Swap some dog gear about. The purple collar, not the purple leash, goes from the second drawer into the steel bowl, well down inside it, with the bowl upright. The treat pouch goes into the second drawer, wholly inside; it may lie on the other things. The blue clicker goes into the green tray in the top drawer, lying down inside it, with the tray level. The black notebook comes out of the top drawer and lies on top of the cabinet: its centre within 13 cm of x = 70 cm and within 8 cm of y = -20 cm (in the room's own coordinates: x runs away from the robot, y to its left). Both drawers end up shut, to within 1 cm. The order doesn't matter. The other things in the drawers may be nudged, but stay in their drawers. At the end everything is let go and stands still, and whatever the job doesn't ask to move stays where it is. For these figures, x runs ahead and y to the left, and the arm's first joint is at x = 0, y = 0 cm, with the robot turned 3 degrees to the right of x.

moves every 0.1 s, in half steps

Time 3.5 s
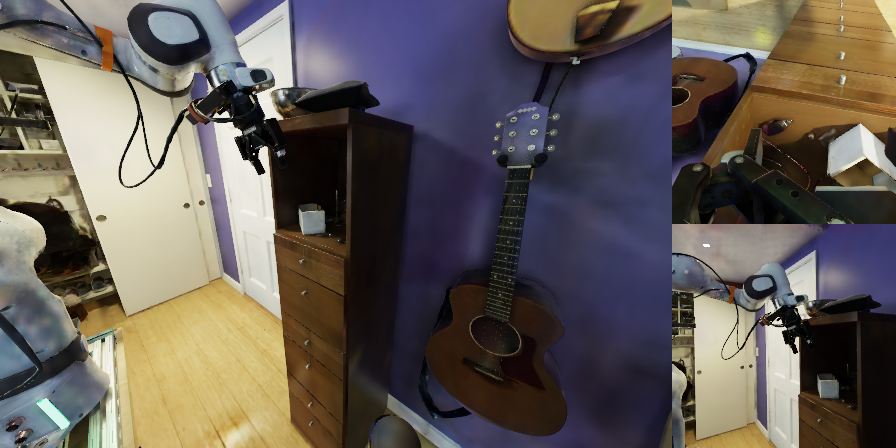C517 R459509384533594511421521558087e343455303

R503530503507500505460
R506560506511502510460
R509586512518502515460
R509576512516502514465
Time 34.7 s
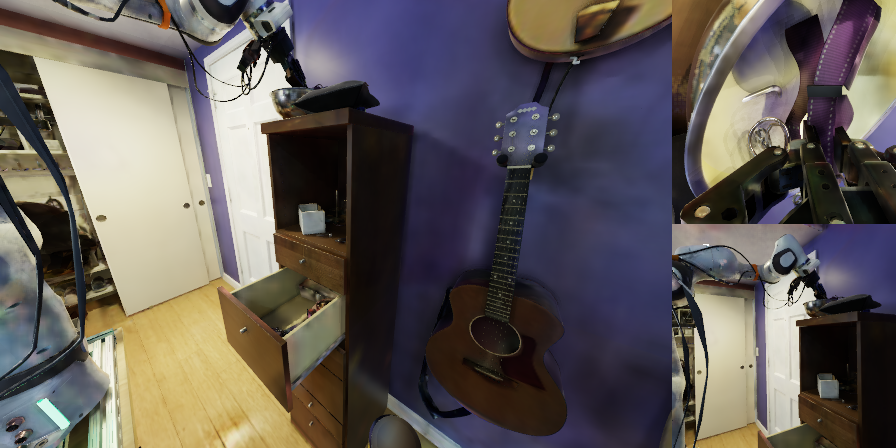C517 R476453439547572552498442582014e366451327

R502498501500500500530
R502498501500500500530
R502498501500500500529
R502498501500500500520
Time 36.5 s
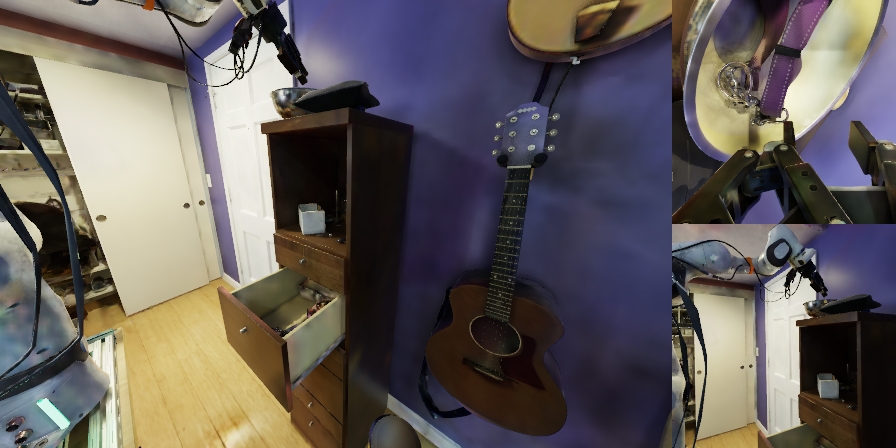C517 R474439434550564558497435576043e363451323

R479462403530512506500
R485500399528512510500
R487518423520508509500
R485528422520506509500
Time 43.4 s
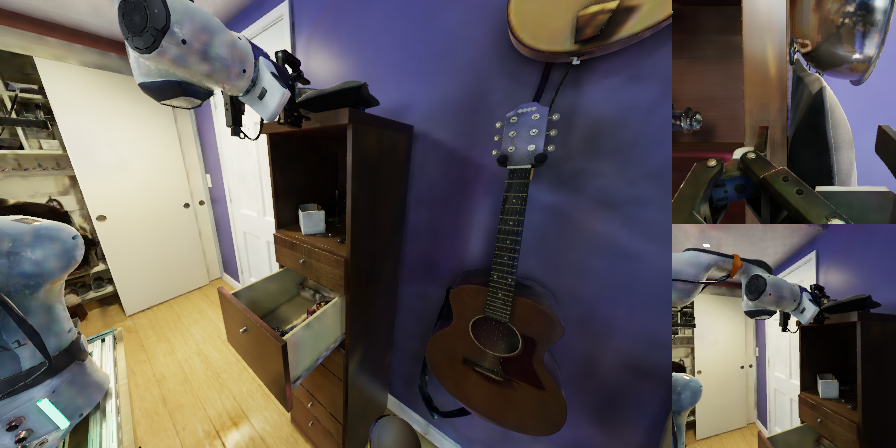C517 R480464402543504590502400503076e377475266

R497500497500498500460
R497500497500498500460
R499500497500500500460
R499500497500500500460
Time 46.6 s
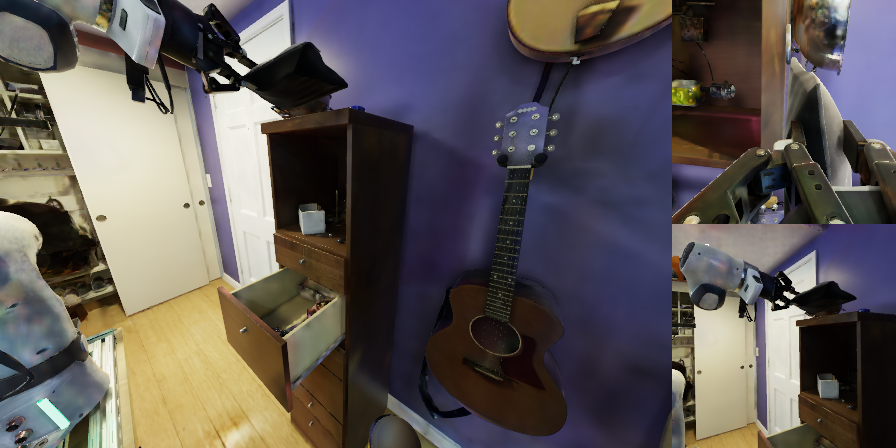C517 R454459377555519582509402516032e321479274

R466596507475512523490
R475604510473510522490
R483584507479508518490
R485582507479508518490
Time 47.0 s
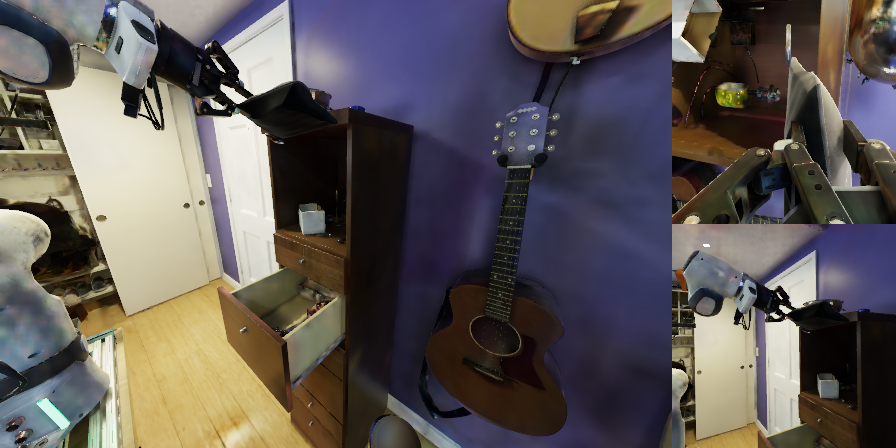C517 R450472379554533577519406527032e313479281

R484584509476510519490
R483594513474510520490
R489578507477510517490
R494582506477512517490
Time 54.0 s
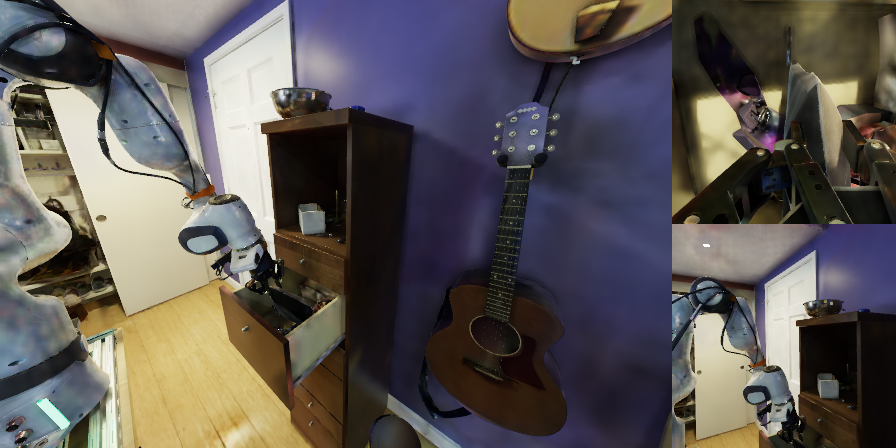C517 R448606400523594526562465570035e386458341

R499502491497502501538
R497500497500500500530
R493494508500498500520
R492490512501498498511
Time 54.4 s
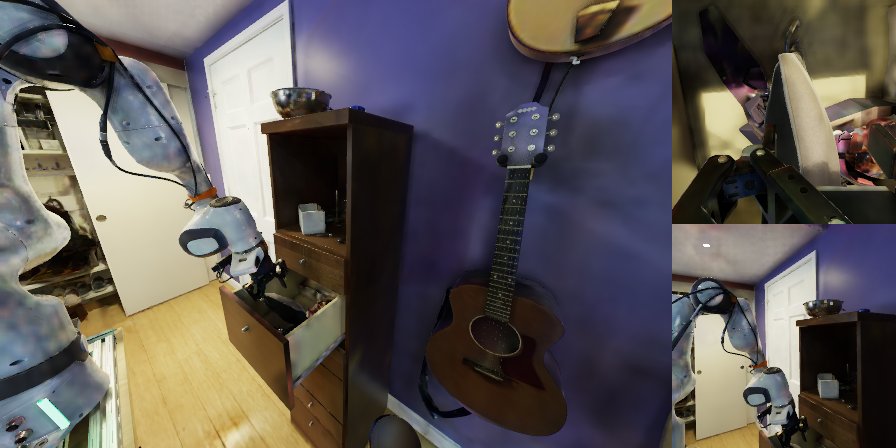C517 R448607398522594525563467570068e387458342

R493490513
R495490509
R499488502
R503490499
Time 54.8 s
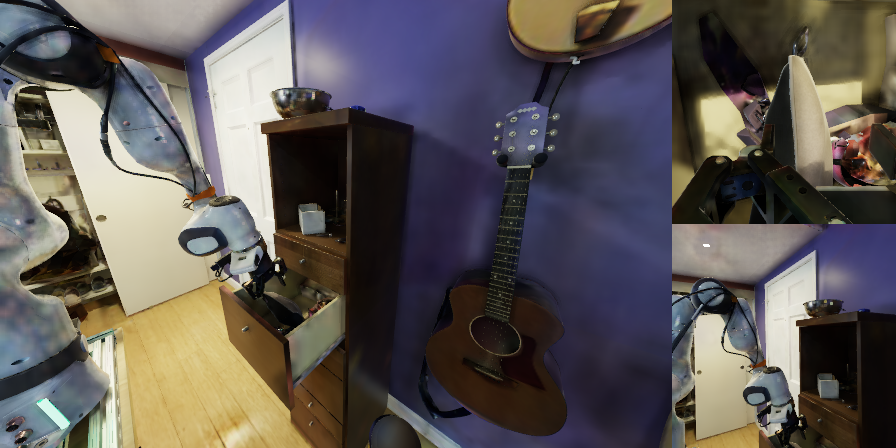C517 R447607399522594525562466571069e387458342

R503492497
R499496496
R497498497
R495500496
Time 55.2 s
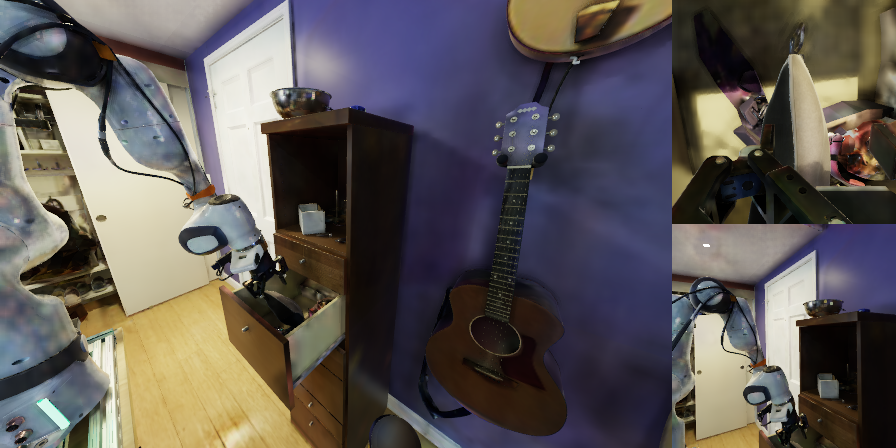C517 R448605399523594526562465570069e386458342

R486510486490498511500
R477520475478494520500
R472506465470484523500
R475488457468478525500
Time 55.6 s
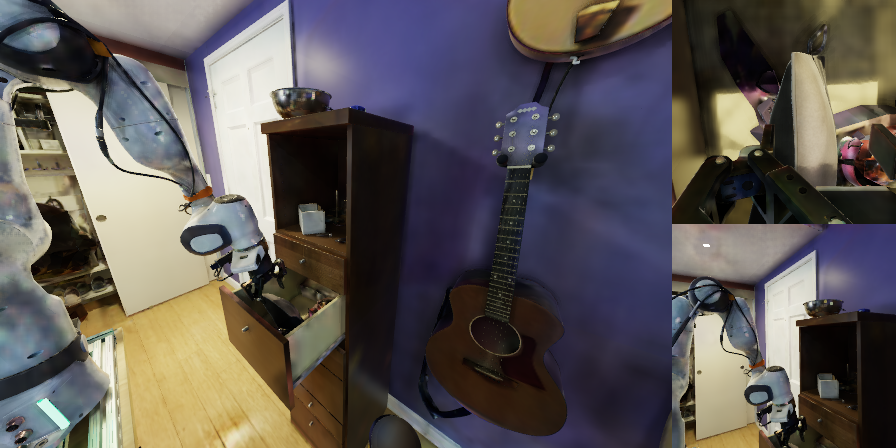C517 R445607396516597519562475574069e382457342

R489454449471468517500
R502424441478464509500
R506406441483460505500
R505400440487458502500
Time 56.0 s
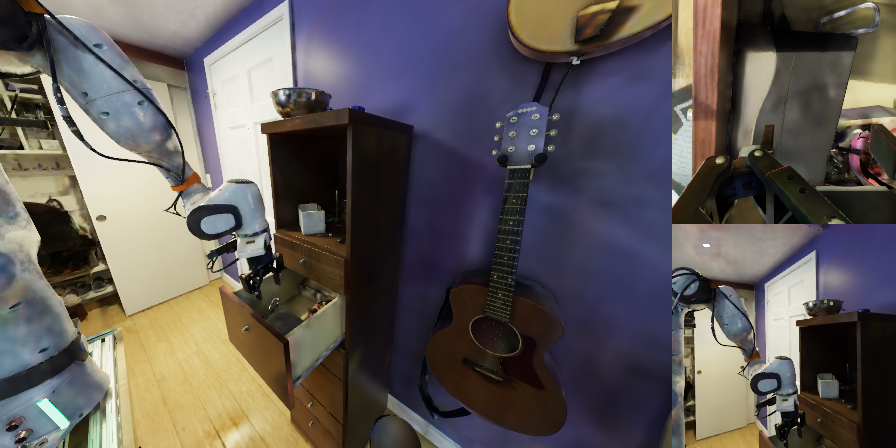C517 R445598390508599511551486585069e375453334

R504428455489466500500
R502458465492476499500
R501488473494486500500
R500506477492490499500
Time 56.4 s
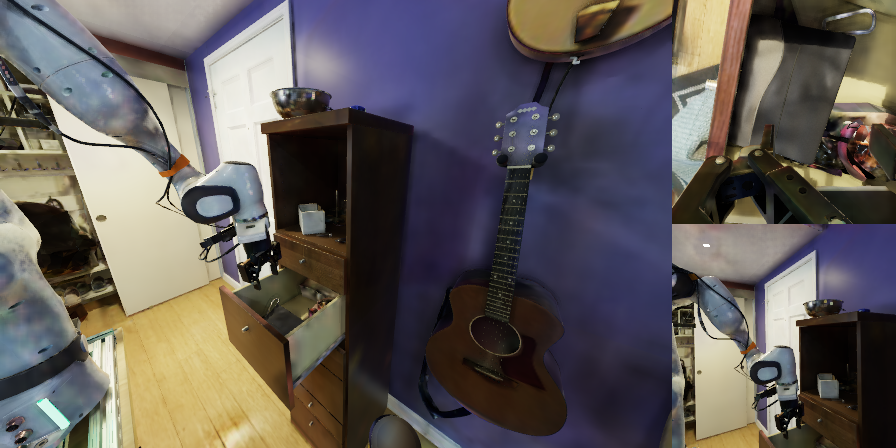C517 R445589388507599511543487589069e369451325

R502512477491490501500
R504512478492492499500
R506510483494494500500
R506508489
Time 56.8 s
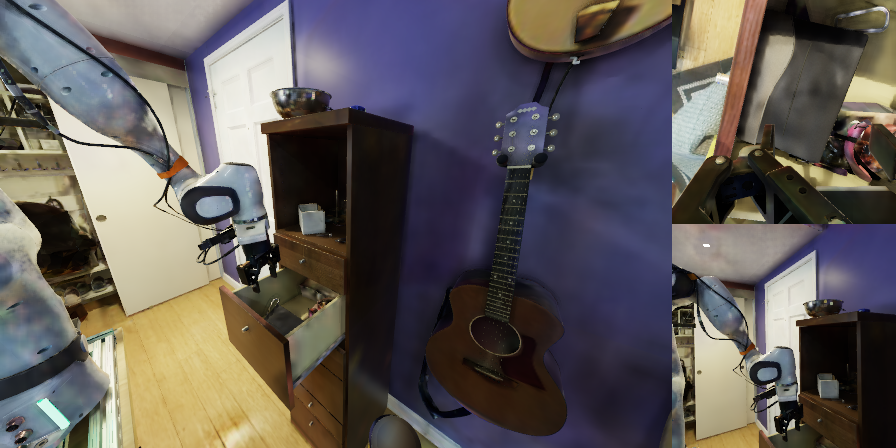C517 R445590385507599508541489591069e369451325

R504506495
R502504501
R501502503
R502500505
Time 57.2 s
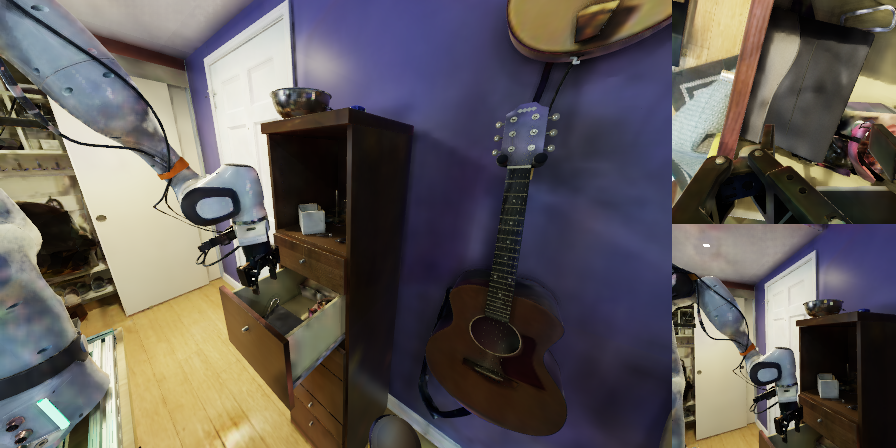C517 R445591384507599508540490591069e369452326

R502500505
R503498503
R505498504
R505498504
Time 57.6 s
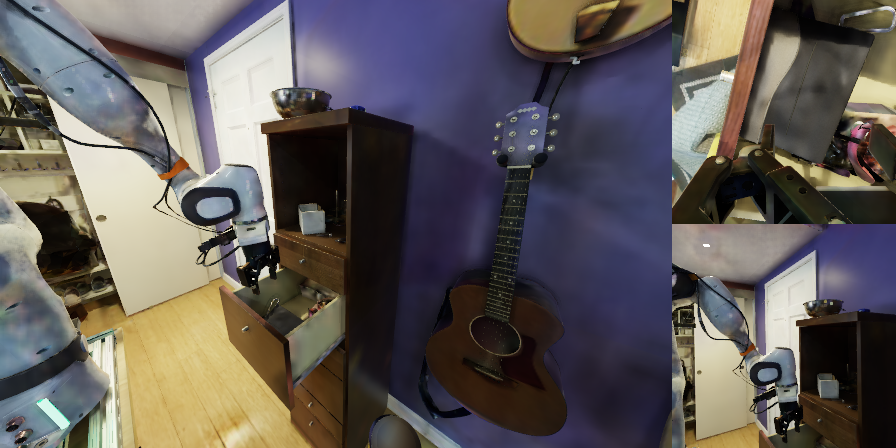C517 R445591385507599508540490591069e369452326

R503498503
hold
hold
hold
hold
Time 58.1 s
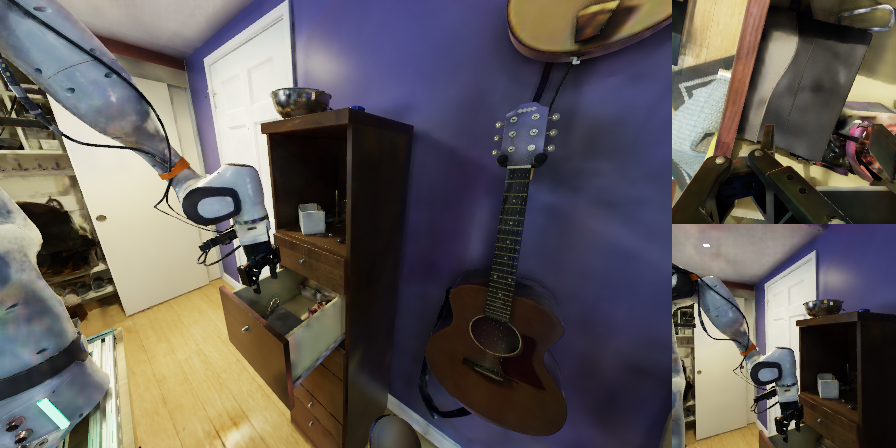C517 R446590385507599508539490591069e369452326

R498500470499488502470
R496500441499476502470
R495500426499470502473
R488498409501464503482
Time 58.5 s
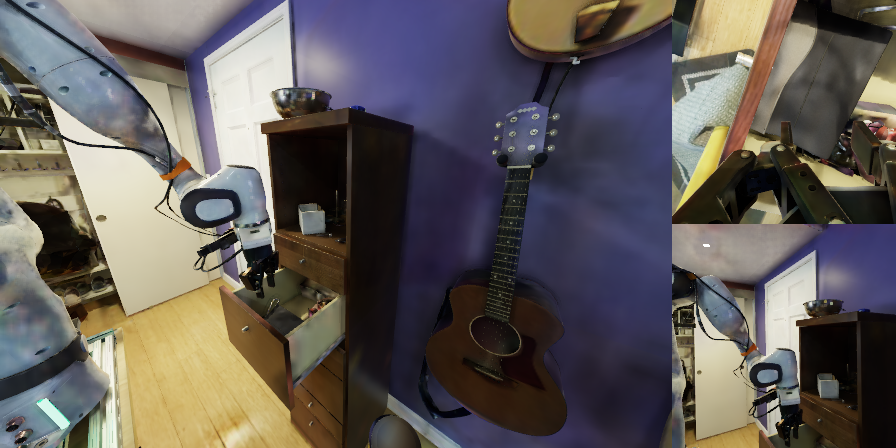C517 R447592378505600506531492595043e369452325

R480494401501460503493
R477490409504462501500
R474486408504462501500
R472488407504460501500
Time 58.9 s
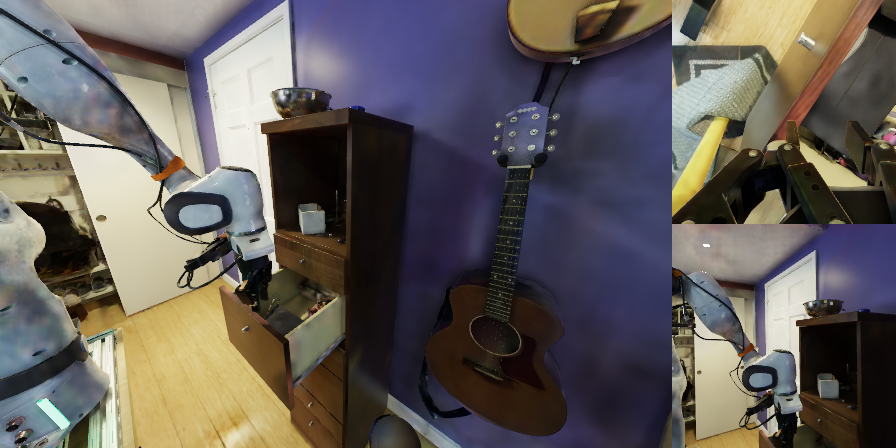C517 R447592365502600506513494599039e367451319

R473488416504462501500
R475500417506458500500
R475512417506452500500
R475514438506462500500
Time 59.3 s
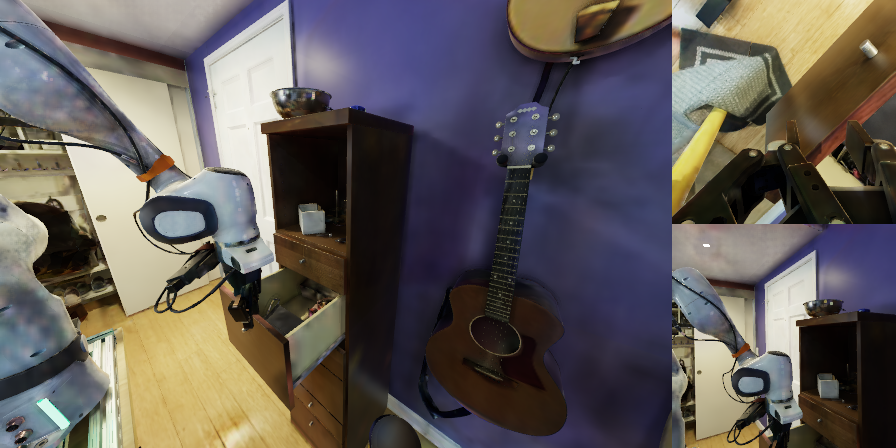C517 R446593351499600506494494600039e364451314

R481538459507462498500
R487560478510460495500
R493568489510464495500
R502580505512466496500
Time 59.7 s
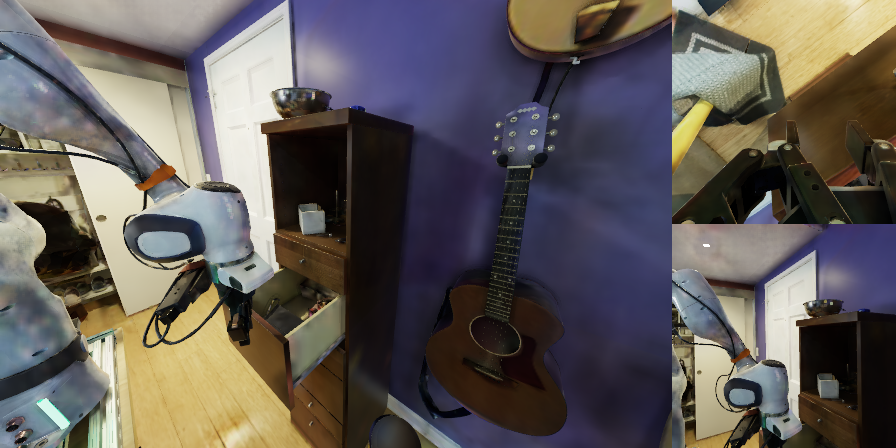C517 R445599347498599510476490596039e368452315

R514586515513466494500
R525568526512470491500
R535548525508476490500e562516601
R542526526505482491500
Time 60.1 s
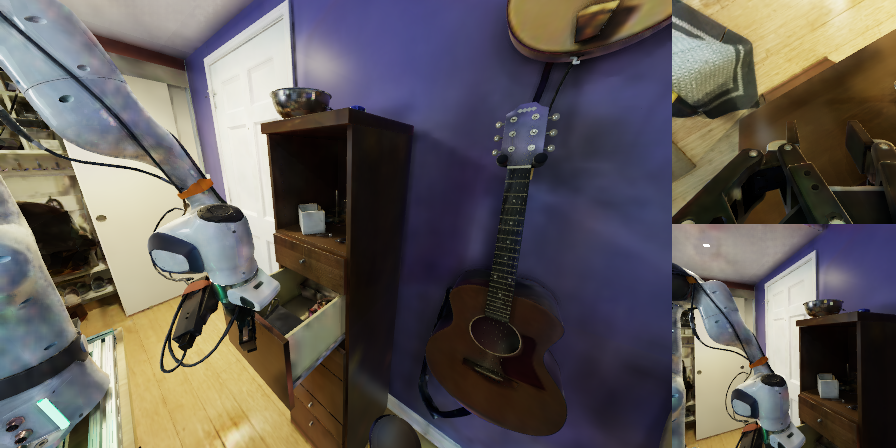C517 R446608352497598518463483591039e378453327

R544512524505488491500
R545504533510488491500
R548498549516488491500
R556496569520486490500
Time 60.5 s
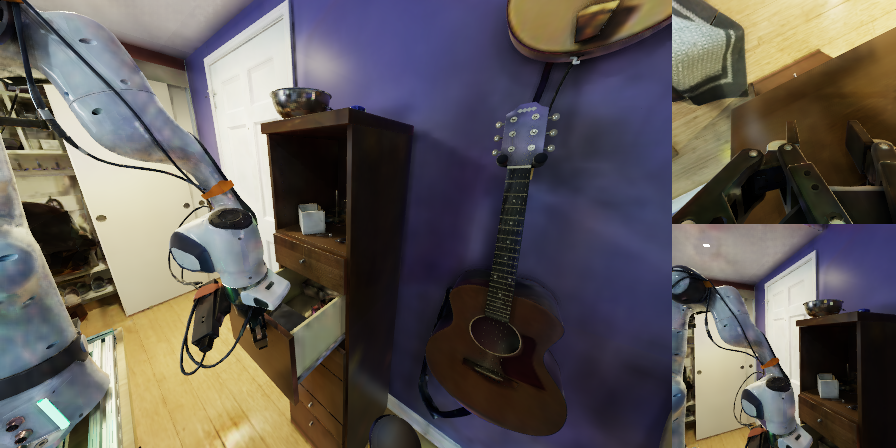C517 R451609357499597522457479588039e382455334

R564496582523484489500
R558496574520486490500
R562498575520484490500
R563500574522484491500
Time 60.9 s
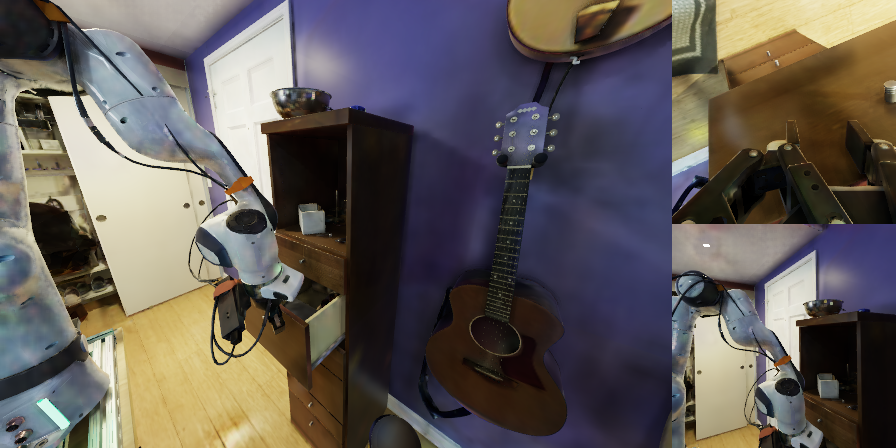C517 R457609369499594533448471581039e386458341

R564500572523484489500
R567500575523484489500
R569500580526484488500
R569502580525484490500
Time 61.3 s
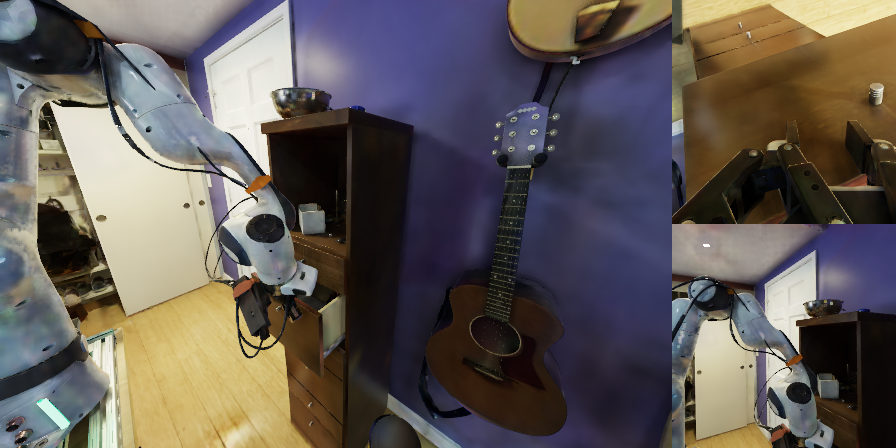C517 R464608380498590544440463571039e391461346

R571502581526484488500
R570502576523486489500
R565504568521488488500
R555504554516492491500
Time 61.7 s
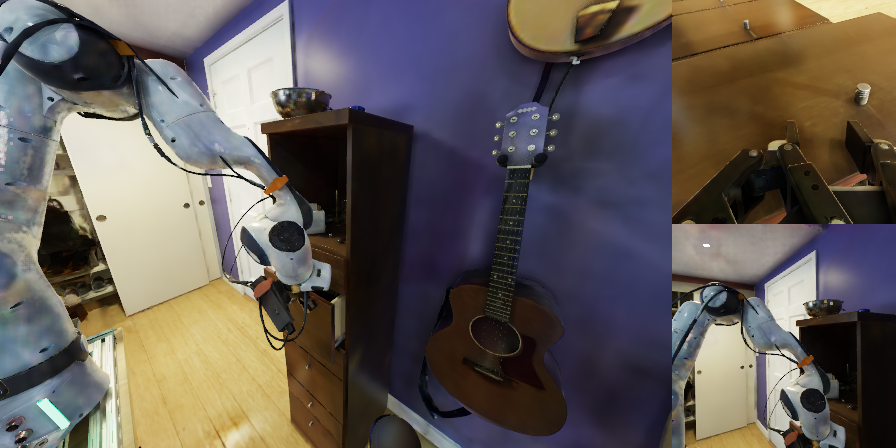C517 R471608392496584554433457561039e396465350

R550504544510496491500
R544504533505500493500
R540504525502502494500
R535502521502504494500
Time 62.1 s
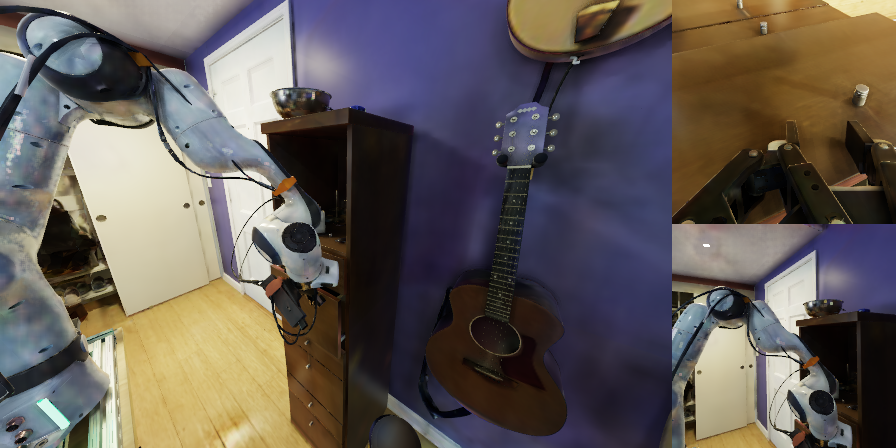C517 R475608397495582557431457557039e399468353

R533502516501506496500
R531502515501506496500
R531502513501506496500
R526502509501508498500
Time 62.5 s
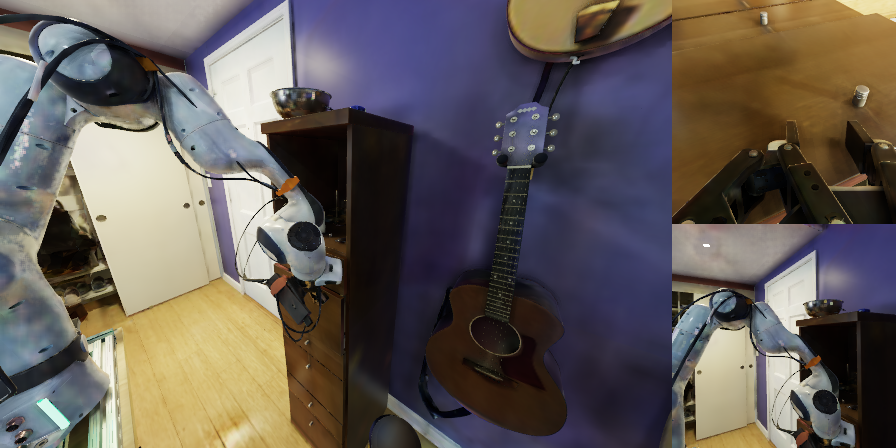C517 R478609400495582557430457557039e400469354

R526502509501508498500
R525502507501508498500
R524502504501508498500
R520502503499508497500
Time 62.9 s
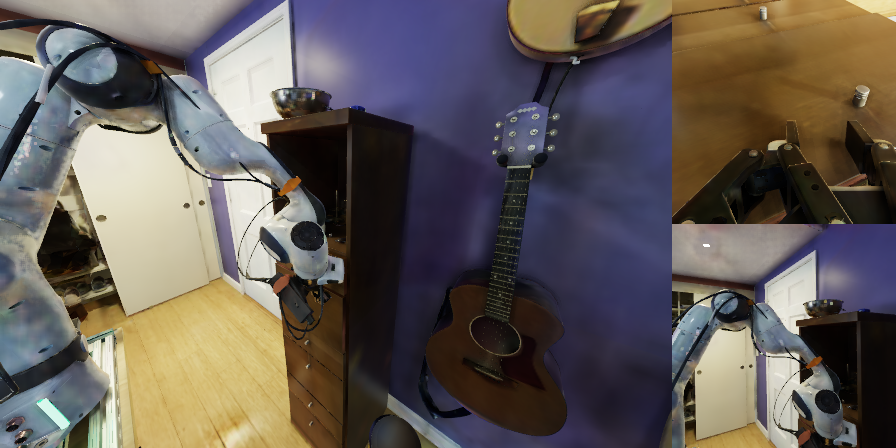C517 R479609401495582557430456557039e400470355

R519500500499508497500
R518500498499506497500
R516500497499506496500
R516500497499506496500
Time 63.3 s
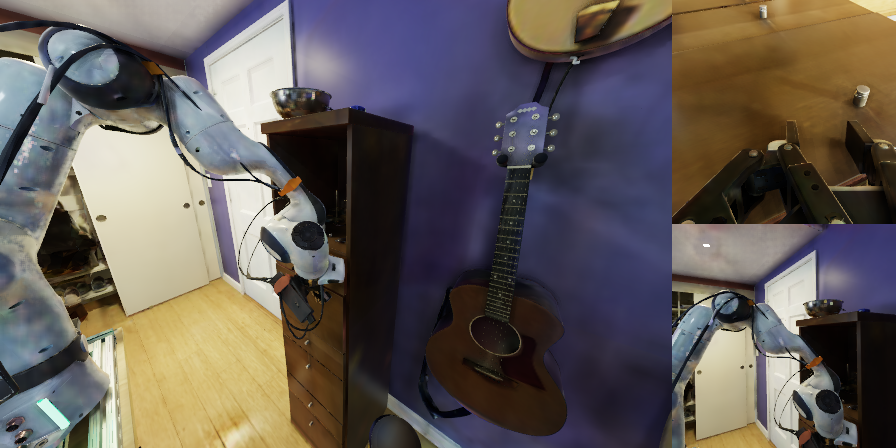C517 R479609401495582557430456557039e401470355

R516500497499506496500
R515500495499506496500
R510500495
R506500496
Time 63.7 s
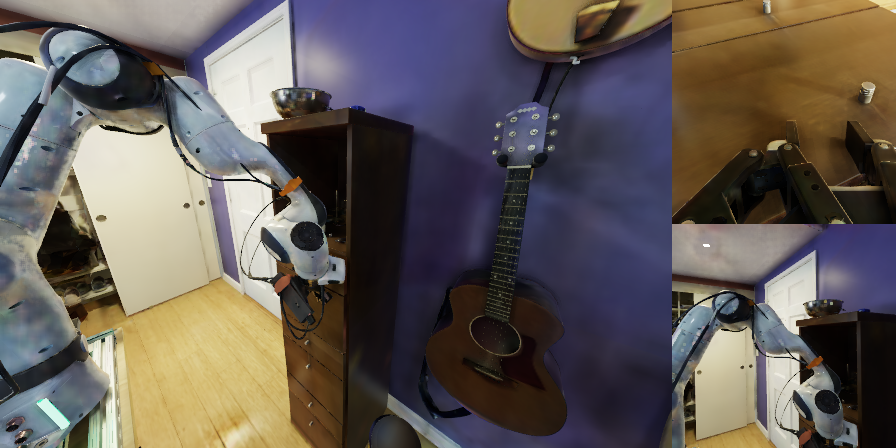C517 R481609401498582557432457559039e401471355

R503500497
hold
hold
hold
R480470484
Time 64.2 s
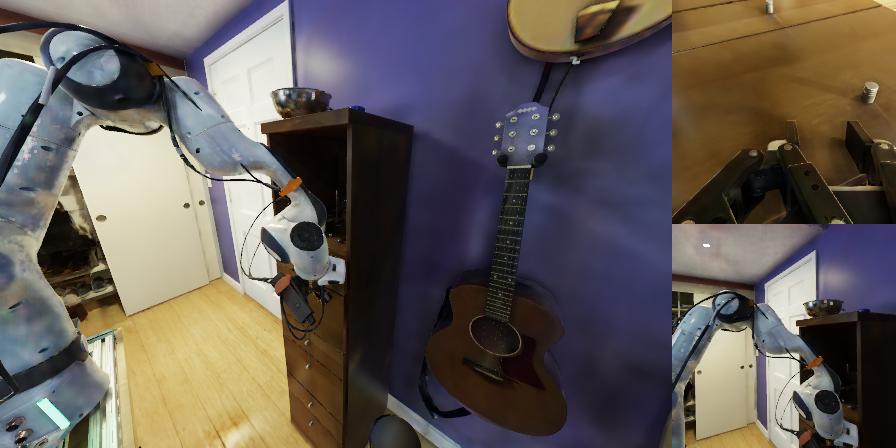C517 R481609401498582557432458559039e400470355

R459440466502498501500
R440402472509498510500
R423370479518498521500
R408354495526496535500
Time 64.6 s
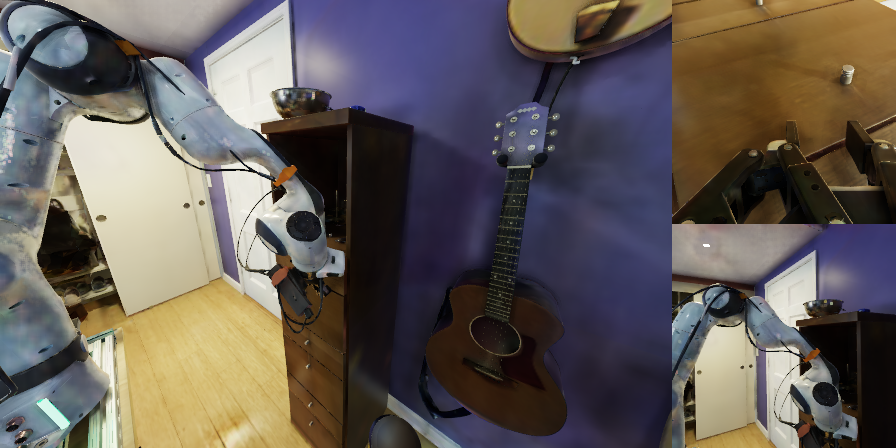C517 R480598400497579561433453558039e397465350

R404350506530496541500
R413388518525496537500
R422430523517494529500
R430468524508494524500
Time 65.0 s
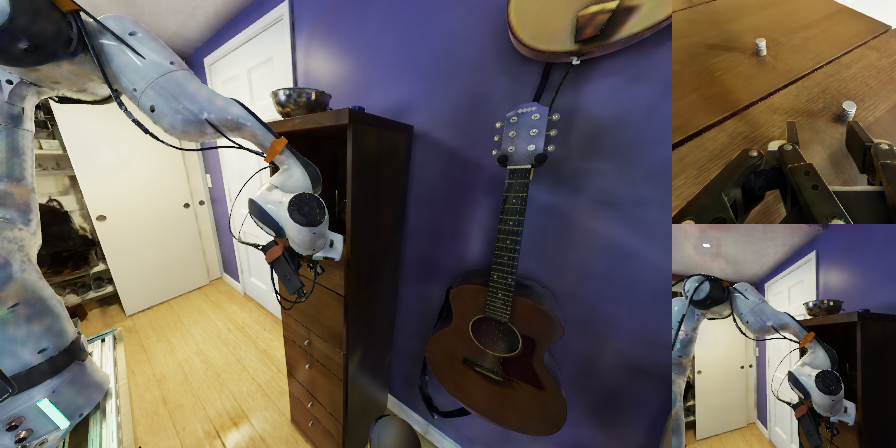C517 R474581404488569572440437550039e391460342

R439498521502494518500
R448510520499494515500
R455514518498494512500
R460516516499496510500
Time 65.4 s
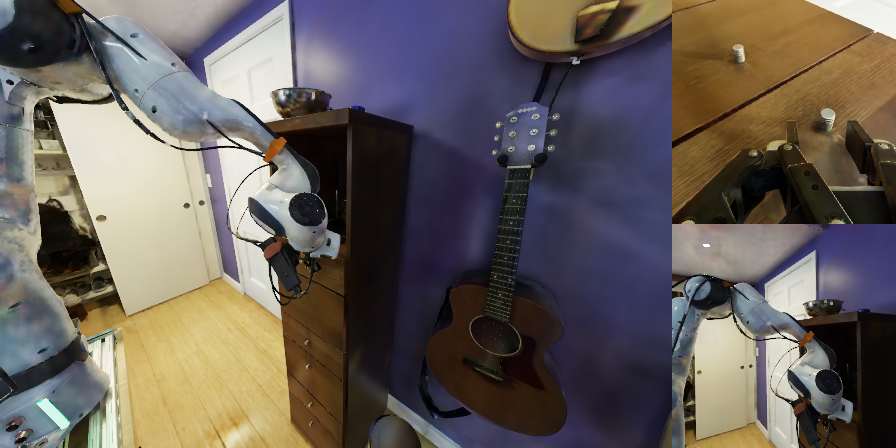C517 R471581408485568572442435549039e391460342

R466516513499496510500
R472516513499498508500
R474516512499498508500
R478516513499498508500
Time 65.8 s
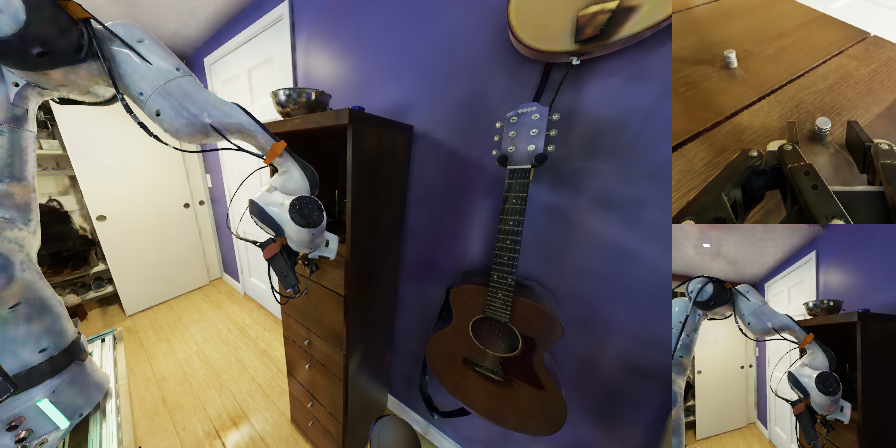C517 R469582410484567572442434548039e391460343

R480514510498498506500
R483512507498498506500
R482508502498498506500
R485506501498498506500
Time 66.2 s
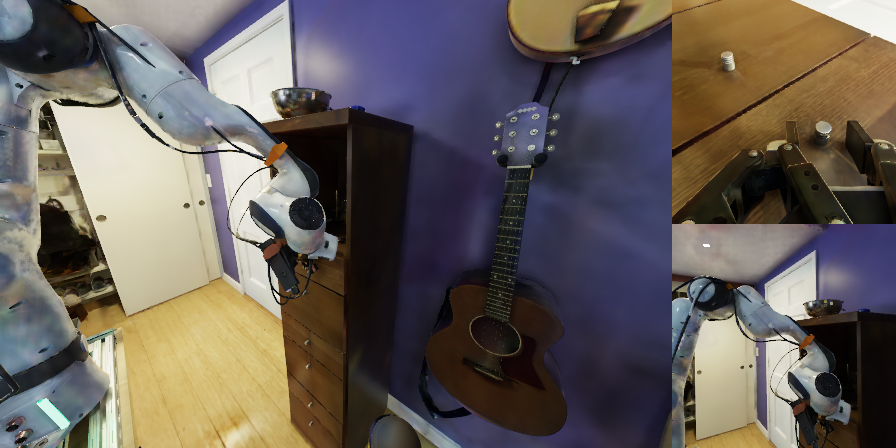C517 R469583411483567572443434548039e391461344

R485506501
R485506501
R485506501
R487504500
R490502499
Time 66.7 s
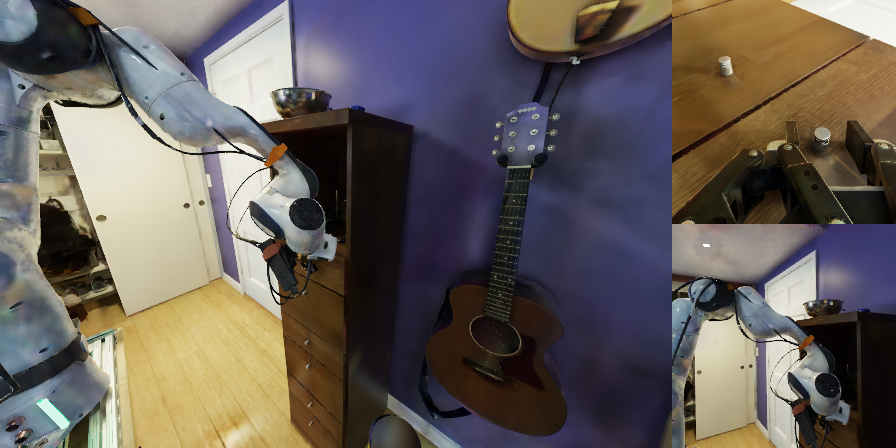C517 R468584412482567572444433549039e391461345

R491500495
R494498494
R496498494
R496500492
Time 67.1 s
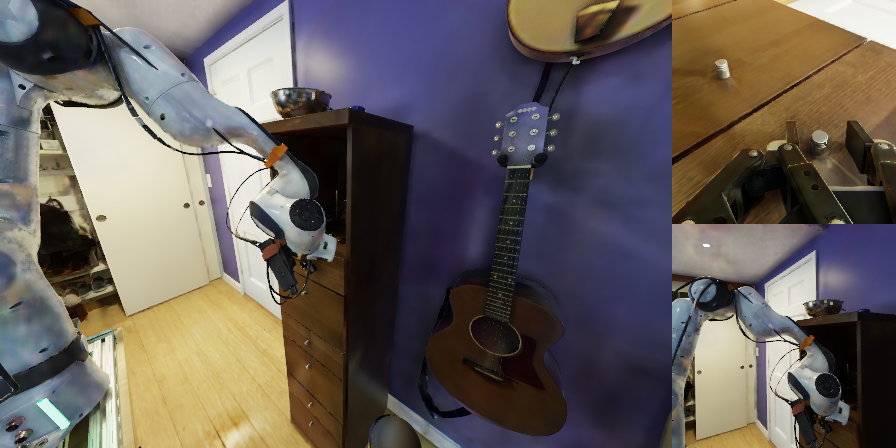C517 R467584412482567572444433548039e391461345

R498500493
R498500493
R499498496
hold
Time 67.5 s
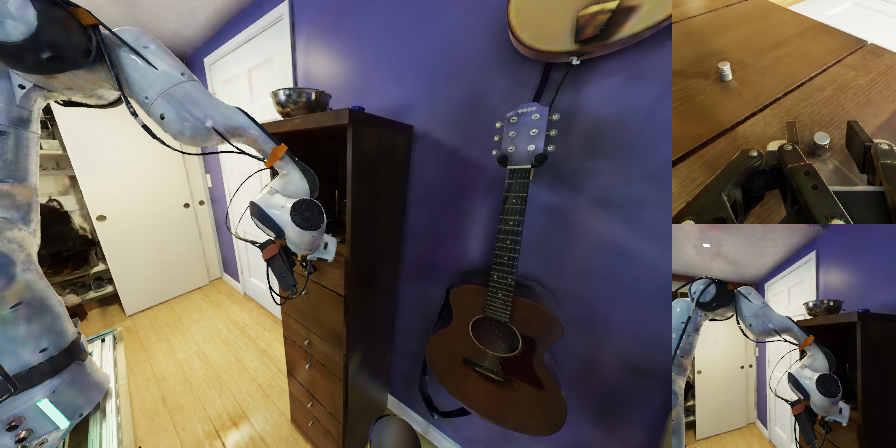C517 R467584412481567572444433548039e391461345

hold
hold
hold
R498498499500500500461
R498498499500500500461
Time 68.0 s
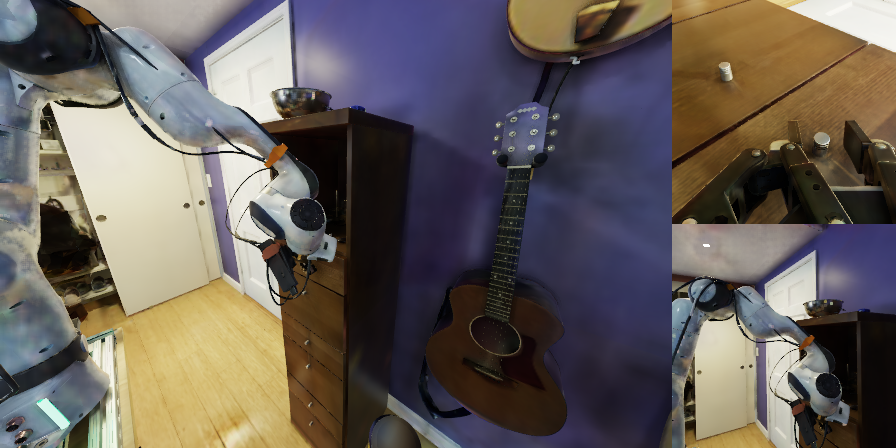C517 R467584411481567571444433548031e392461345

R498498499500500500464
R500498500500500500474
R500498500500500500484
R499498502500500500488
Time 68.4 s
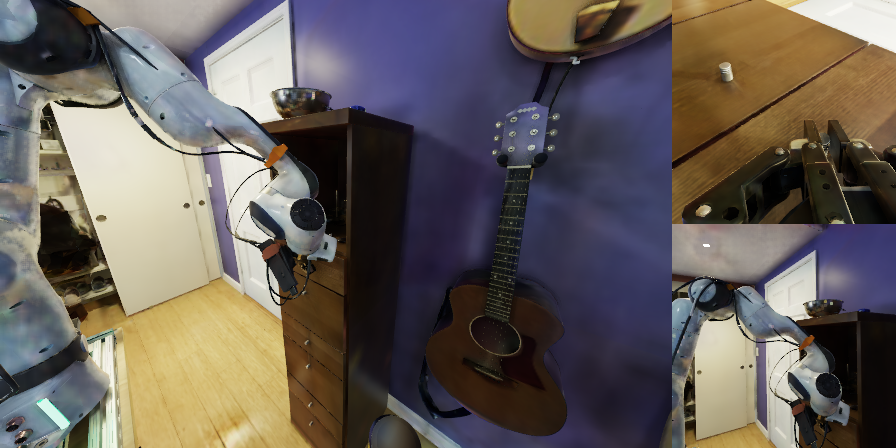C517 R467584411481567571444433549012e391461344

R499498502500500500488
R499498502500500500488
R499498502
R499498502
R499498502
R499498502
R480498478
R459498455
R443498435
R427498419
R420498410
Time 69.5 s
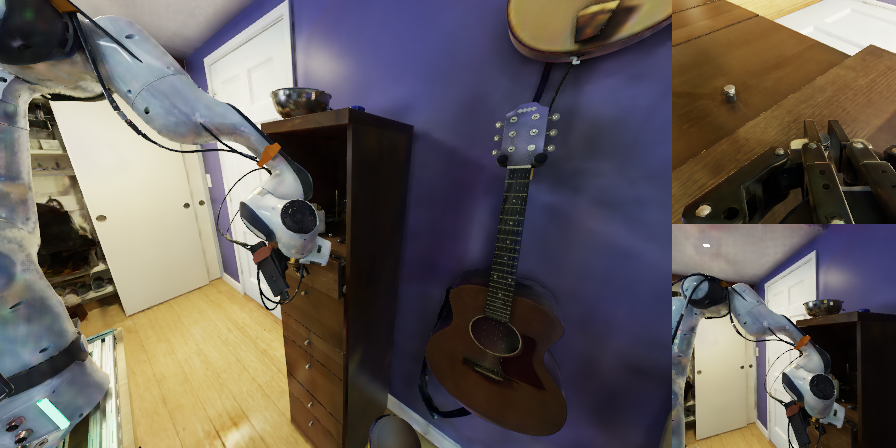C517 R461584405480568571445432549012e388458340

R421498408
R420496410
R422496410
R423496413502500494490
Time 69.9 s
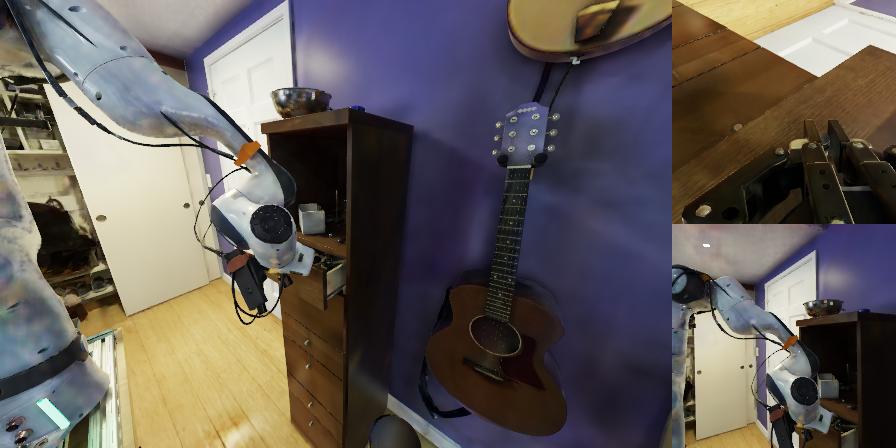C517 R451584393479568571446432549012e382455331

R425496414502500494490
R425496414502500494490
R428496417503500492490
R447496441503502492490
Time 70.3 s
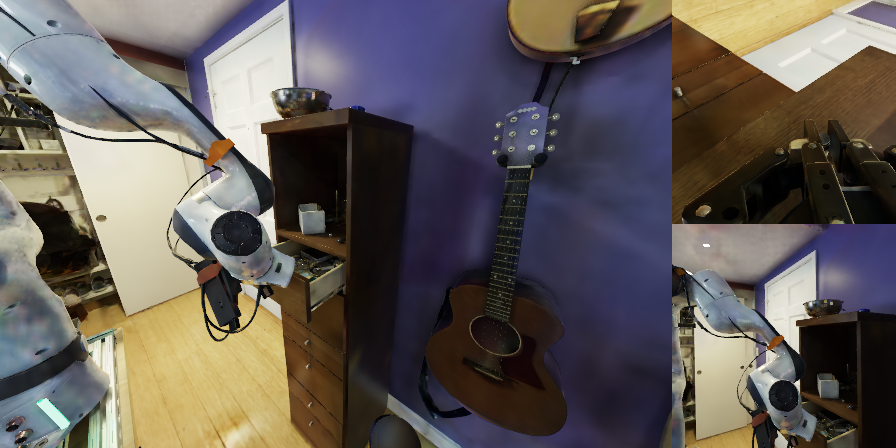C517 R441584382479568571446432549012e375452321

R453496447503502492490
R459496455503502492490
R462496459503500492490
R465496462503500492490
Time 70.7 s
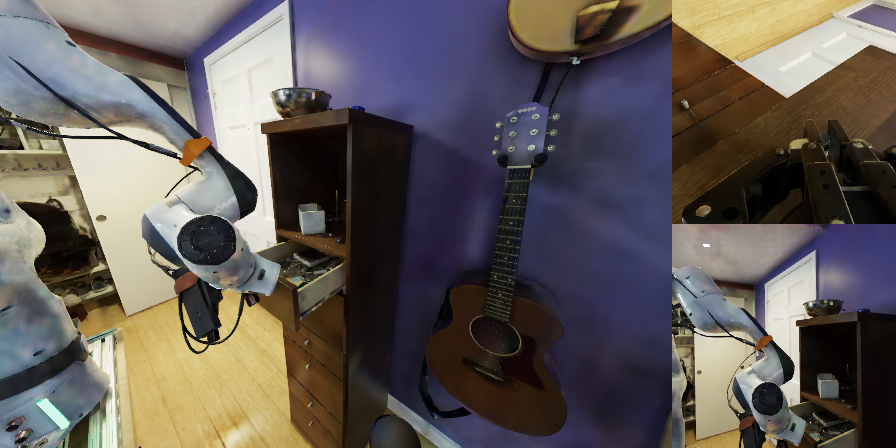C517 R436584375479568571445432549012e369452315

R472496471504500495490
R476496477504500495490
R481496481504500495490
R483496483502500494490
